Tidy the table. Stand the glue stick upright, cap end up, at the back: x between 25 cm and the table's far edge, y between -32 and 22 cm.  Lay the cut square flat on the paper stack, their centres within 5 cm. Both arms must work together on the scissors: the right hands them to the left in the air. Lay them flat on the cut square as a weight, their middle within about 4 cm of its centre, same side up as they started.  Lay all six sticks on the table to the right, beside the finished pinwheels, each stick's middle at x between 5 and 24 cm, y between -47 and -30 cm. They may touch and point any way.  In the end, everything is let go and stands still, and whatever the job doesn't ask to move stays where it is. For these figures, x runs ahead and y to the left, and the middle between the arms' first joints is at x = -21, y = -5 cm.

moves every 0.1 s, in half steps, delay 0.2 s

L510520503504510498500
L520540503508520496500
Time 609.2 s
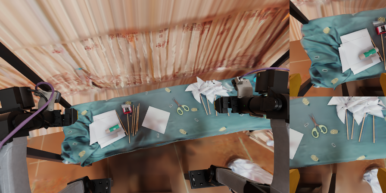C560 R586627319498588548600499507093 L411627308497588547600501504093

L540568507519540492492
L559572514532556487492
L570576523544568485491
L574574535549574484495
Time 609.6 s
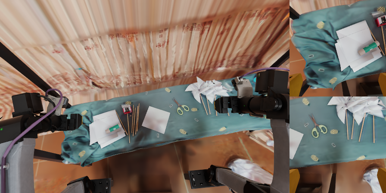C560 R586627319498588548600499507093 L415642305506589544600497492086

L574574541552576484492
L576572542553578482494
L576570539556580482492
L577568538557580480494
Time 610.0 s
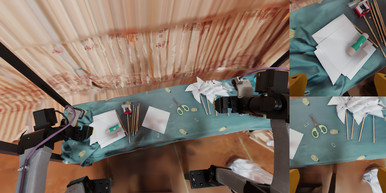C560 R586627319498588548600499507093 L425662306530582548591490460076

L575572536556578479492
L573574532553574480495
L566556529550566480494
L560540527546558482500
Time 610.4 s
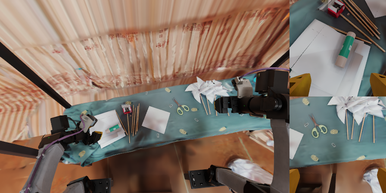C560 R586627319498588548600499507093 L435680308554571545571490431067

L550516523542546484500
L544506515534536485500
L532492507525526486500
L526486502517518488500
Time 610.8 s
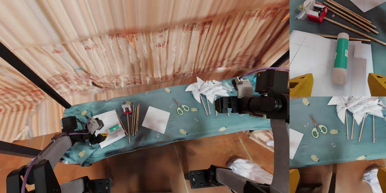C560 R586627319498588548600499507093 L440689310565563542556497417063

L521484498511512488500
L521486496507510488500
L521488496504510488500
L520488493502508487500
